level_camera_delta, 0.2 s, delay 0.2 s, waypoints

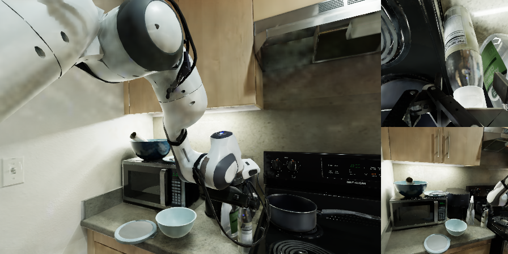R 195 315 708, 29 87 40, -79 -1 61, 68. Camera 472, 0 -1 100, 100 2 0

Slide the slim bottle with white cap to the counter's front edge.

R502499500499500499460
